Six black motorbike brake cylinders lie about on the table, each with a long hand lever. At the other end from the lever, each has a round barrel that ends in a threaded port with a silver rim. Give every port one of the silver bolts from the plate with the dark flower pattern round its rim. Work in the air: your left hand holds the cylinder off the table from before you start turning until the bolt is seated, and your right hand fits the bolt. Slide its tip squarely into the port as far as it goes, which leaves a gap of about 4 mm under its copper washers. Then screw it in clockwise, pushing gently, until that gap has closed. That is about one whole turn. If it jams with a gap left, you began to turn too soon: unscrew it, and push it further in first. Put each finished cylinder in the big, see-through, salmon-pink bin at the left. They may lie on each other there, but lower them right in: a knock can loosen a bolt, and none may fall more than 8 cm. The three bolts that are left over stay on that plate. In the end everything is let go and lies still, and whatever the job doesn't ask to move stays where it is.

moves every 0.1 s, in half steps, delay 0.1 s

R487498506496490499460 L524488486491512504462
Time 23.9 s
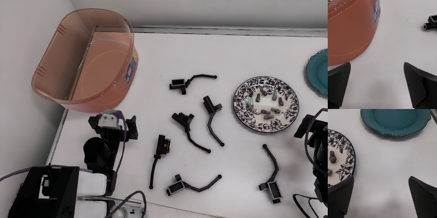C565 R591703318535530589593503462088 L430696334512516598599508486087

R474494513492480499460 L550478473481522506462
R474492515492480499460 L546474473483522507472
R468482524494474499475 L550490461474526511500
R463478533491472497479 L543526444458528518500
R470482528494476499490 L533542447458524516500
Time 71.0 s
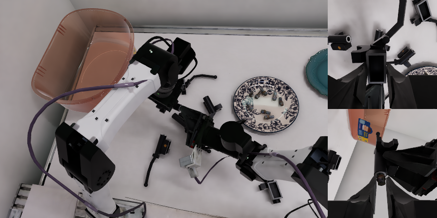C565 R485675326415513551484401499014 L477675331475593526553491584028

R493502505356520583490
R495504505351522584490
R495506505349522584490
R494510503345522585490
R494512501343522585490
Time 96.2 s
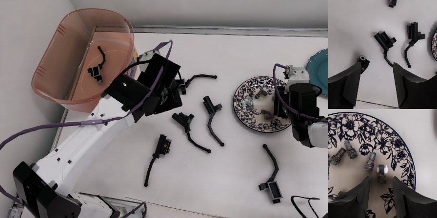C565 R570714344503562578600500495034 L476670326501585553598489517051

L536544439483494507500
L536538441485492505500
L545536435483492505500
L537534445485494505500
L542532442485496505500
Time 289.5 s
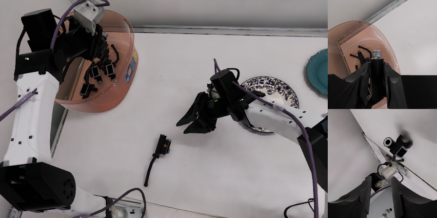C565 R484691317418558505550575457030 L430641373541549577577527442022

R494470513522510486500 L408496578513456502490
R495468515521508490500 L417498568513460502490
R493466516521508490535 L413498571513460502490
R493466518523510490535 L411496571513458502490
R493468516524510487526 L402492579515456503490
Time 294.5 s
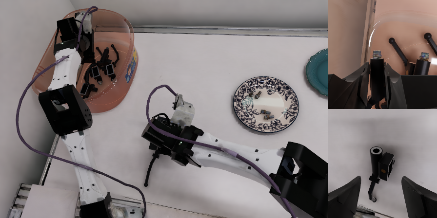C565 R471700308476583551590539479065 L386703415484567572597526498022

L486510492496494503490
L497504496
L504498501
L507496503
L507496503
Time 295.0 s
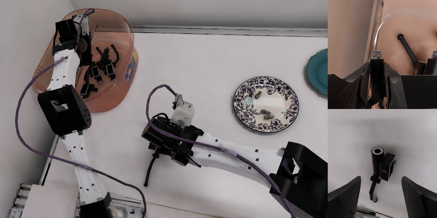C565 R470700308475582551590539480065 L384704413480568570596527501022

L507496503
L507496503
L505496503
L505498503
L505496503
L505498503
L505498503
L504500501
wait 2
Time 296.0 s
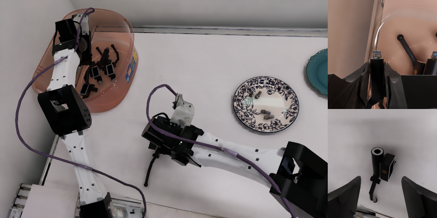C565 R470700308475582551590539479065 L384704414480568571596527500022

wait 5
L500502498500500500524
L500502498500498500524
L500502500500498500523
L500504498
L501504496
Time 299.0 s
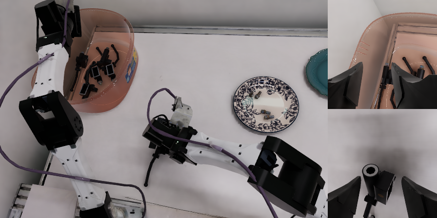C565 R468711312476582551589540478065 L386663414478540589594532509045

R494500503 L529440458504496465500
R494500503 L541460444492494455500
R494498503 L551484436482494446500
R494496503 L557504431475494441500
R496496503 L561510432473494440500
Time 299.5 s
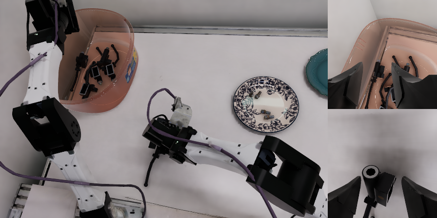C565 R468712313476582551589540478065 L391657408482545588598515513045

L565498431473492440500
L567484431475490441500
L566474429476488443500
L568476427476486443500
L568480425472484444500
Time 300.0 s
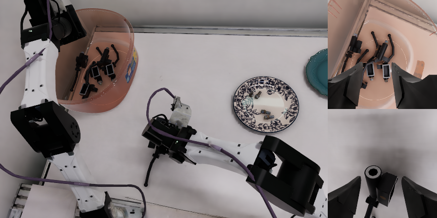C565 R467712313475582551589540479065 L400662397494564576597484521045

L568482425470482446500
L568482425470480446500
L568488427468478447500
L568494425464478448500
L566488425464476450500
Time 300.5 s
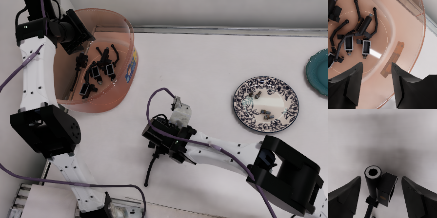C565 R467712313475582551589540479065 L411663386505577564586464537045

L564488427465474451500
L564498425461474452500
L563500423459472453500
L564496425457472455500
L564492425458470457500
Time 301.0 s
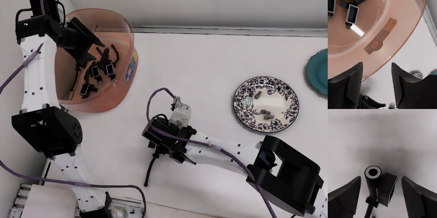C565 R467712313475582551589540479065 L421664376516586549569455557045

L564490425458468459500
L562494426456468459500
L561496424454466462500
L563498420450466462500
L562502418449466465500
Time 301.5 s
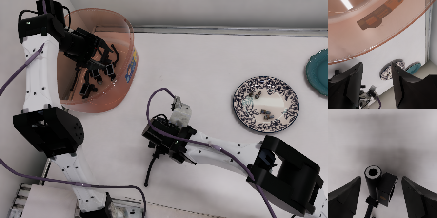C565 R467712313475582551589540479065 L430664368525590535548457577045

L557502421451468466500
L546502431459472473500
L538502440465476478500
L532502450472480481500
L526504455474484482500
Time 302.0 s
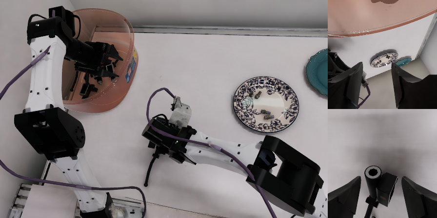C565 R467712313475582551589540479065 L438666360532592522531468590045

L523504461477486486500
L523504467481488487500
L523504467481490487500
L521502468483490487500
L519498472486492488500
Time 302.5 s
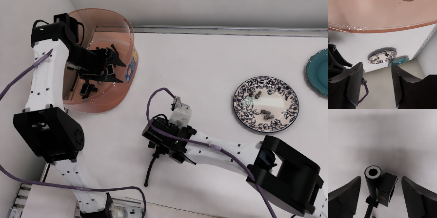C565 R467712313475582551589540479065 L439669357534593516524475594045

L518494474488494490500
L514490477490494492500
L513488479492496491500
L510488478492496491500
L511490480492498491500
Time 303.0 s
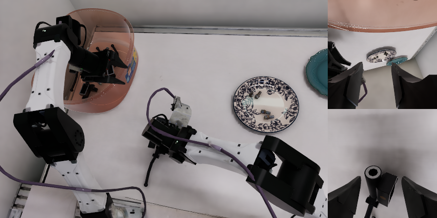C565 R467712313475582551589540479065 L441670356535592515522476595045

L513490479492498491500
L511490480493498493500
L507494482493498495500
L504496487493500497500
L502500489
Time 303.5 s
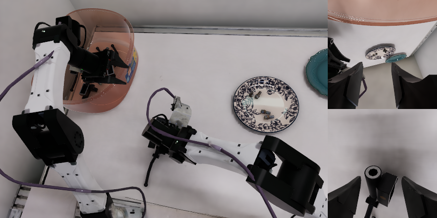C565 R467712313475582551589540479065 L442668355538591514520477595045

L501504494
hold
L498504502
L499504504
L499502504
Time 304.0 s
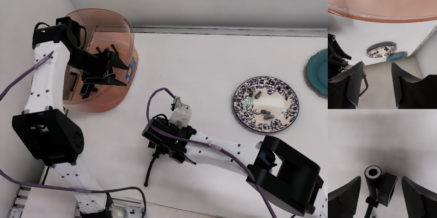C565 R467712313475582551589540479065 L442668354539591512520479596045

L499502504
L499502504
L499502504
L499502504
L499502504
L499502504
L499502504
L499502504
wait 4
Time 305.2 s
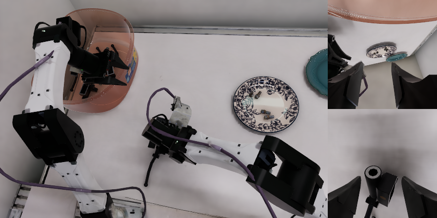C565 R467712313475582551589540479065 L442668354539591512520479596045

hold
R500500500498500502460
R500500500498500502460
R500500500500500502460
R500500500500500500460
R500500498500500500460
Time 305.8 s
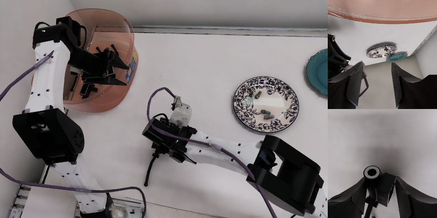C565 R467712313475582551589540478043 L442668354539591512520479596045

R500500498500500500460
R508476488
R516452479
R523426471
R525398471
R516390487503510506490
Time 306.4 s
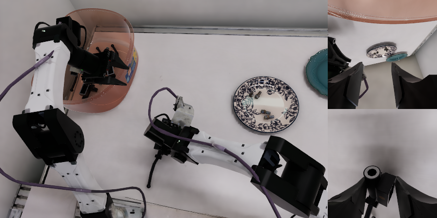C565 R470709311477583550590538478043 L442668354539591512520479596045

R509400496503516506490
R502434512503530504490
R499458527502540502490
R501478538504550499490
R502504544504556497490
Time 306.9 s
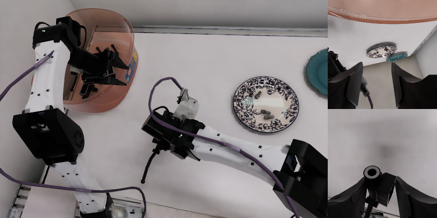C565 R471694313480583553584542465043 L442668354538591512520479596045

R510526545501558492490
R516532544501560492490
R519522547503560491490
R519514549505562493490
R521516549505558493490
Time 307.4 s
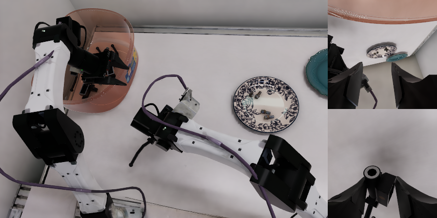C565 R469700319496584553572539443043 L442668354538592512520479596045

R525524546504552491490
R532534541504540489490
R533534537504530489490
R532530531504520489490
R523520526506514491490
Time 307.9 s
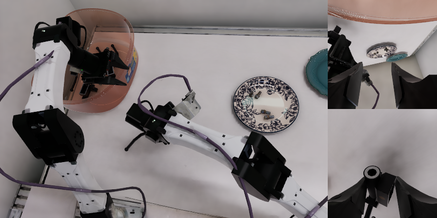C565 R469706325510585551556537426043 L442668354538592512520479596045

R515514526509508492490
R512510522509506494490
R510512523509506494490
R509514525509506494490
R511520525507504493490
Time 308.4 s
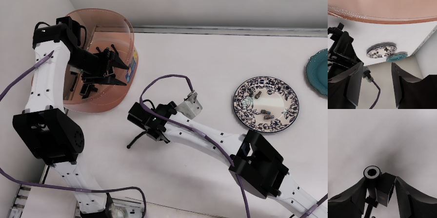C565 R470708327511585551555538425043 L442668354538592512520479596045

R512518522507504493490
R510508521509504494490
R507498519509504494490
R507498515509502494490
R509498515509502494490
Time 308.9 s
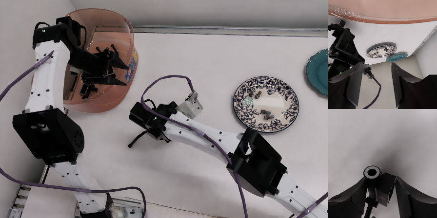C565 R470711328512585551555537425043 L442668354538592512520479596045

R509498515509502494490
R508498513507502495490
R508500509505502495490
R505502505
R502502502
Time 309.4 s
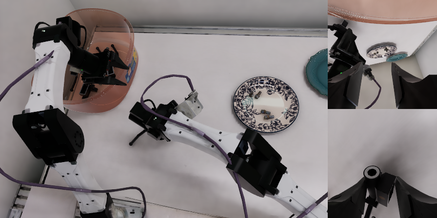C565 R471710330514583554555539426043 L442668354538592512520479596045

hold
hold
R498496500
hold
hold
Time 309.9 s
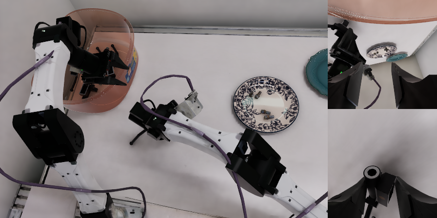C565 R471710330514583555554539426043 L442668354538592512520479596045

R504502497
R504502497
R502502498
hold
hold
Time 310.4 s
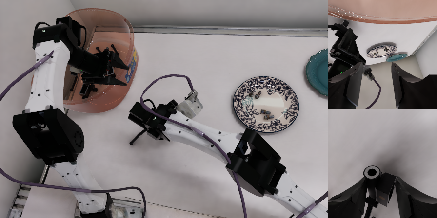C565 R471710330515583554555539426043 L442668354538592512520479596045

R500502498498500500518 L500500500500500500519
R500502498498500500518 L500500500500500500519
R500502498498500500517 L500500500500500500514
hold
hold
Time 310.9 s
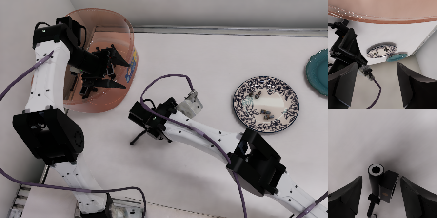C565 R471710330514583554554539426060 L442668354538592512520479596064

R500504498
hold
R499482486
R500460476
R502440465
R501422459
R516414463502498500500
R527406469504496497500
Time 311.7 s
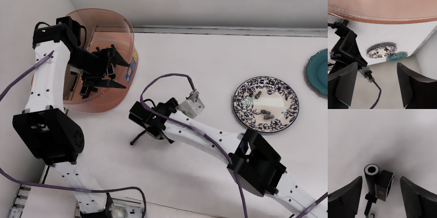C565 R473707328518584552555535424060 L442668354538592512520479596064

R552418486505494493500 L520496478494494499500
R577442500503494485500 L541492456486490499500
R594470512502494477500 L558490437479486498500
R596482527506492477500 L567482423477482496500
R600482537508492476500 L563476422477478496500
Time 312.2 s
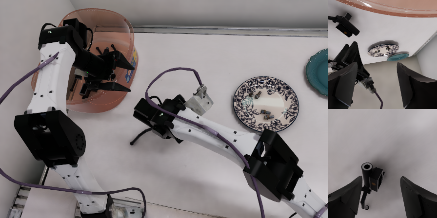C565 R482700326521583552558532425060 L448668350539592508519484597064

R598476537508490478500 L559478422475476496500
R567468531509490484500 L538486442479478496500
R565466531512490486465 L538492440477478496500
R568472530511490482465 L542496438473476495500
R587478531508490478474 L552494426471476495500
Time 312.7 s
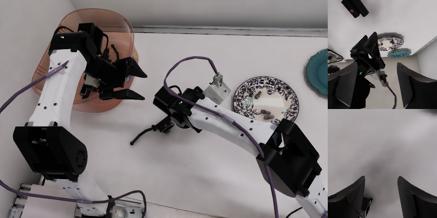C565 R498700332529580552563525427039 L458665340539592502511493599064

R570474526509492482500 L544492439477480494500
R573472532509492484500 L535502447474480492500
R575472531511490482500 L525516457472478493500
R587476533511488480500 L521532458468474492500
R568474526509490482500 L520526464474480492500
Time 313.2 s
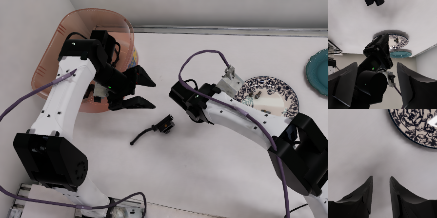C565 R514701337536577553569516429025 L465666332540592493501507600064

R571474532511492482500 L513536479476480492500
R571472534511490482500 L507546493478478492500
R585478531510490478500 L500564498474476490500
R570474526509492482500 L498558498476480492500
R573472532511492482500 L493568505474478490500
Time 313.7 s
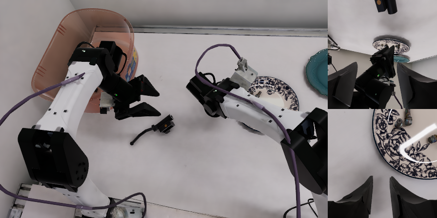C565 R528702342542573554572509432025 L467674329542590486493519598064

R571474532511490480500 L491574508474478490500
R578478529510490478500 L491582504472478491500
R568476528511492482500 L492572501474480492500
R556478527512494486500 L498562498478482492500
R540480521510494488500 L501550494482484493500
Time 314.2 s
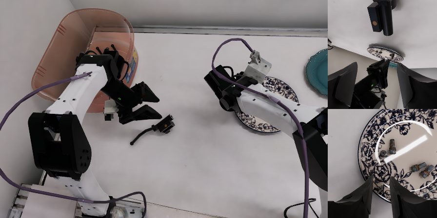C565 R541703346547568556575502434025 L466686332545587480486529595064

R531484517510494490500 L503546491482484493500
R529486513510494490500 L500544490482486493500
R528486511510496490500 L500538490484486493500
R524482510511498492500 L500534488484488493500
R522478510511498494500 L499532486485488495500
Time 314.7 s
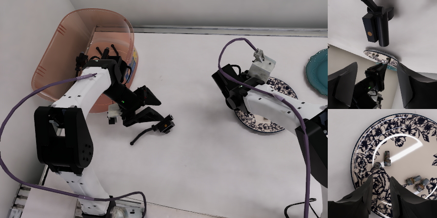C565 R545705348548566558577499437025 L466692332546586479483532593064

R522480510509498494500 L499530486485488495500
R524482508509498494500 L499532484485488495500
R519480507509500494500 L499528484485488495500
R515480503509500496500 L499522484485490495500
R511478502509500496500 L498516486487490494500
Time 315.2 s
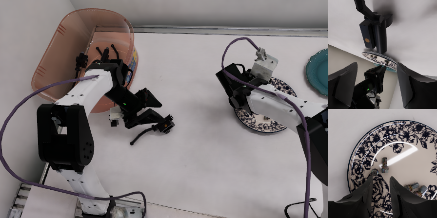C565 R548705350549565559578498437025 L466696333547585478482534592064

R508478501509500496500 L497512484487492494500
R510478500508500497500 L497510484487492494500
R510478498508500497500 L497510482487492496500
R508480499508500499500 L497510484487492496500
R504482501506502499500 L500506488491494497500
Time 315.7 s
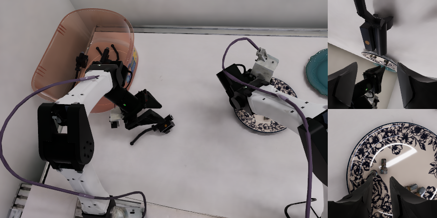C565 R549704350549563560578498438025 L466697331549584476480538590064

R501490504 L501502496
hold
hold
R496502503
R496502503
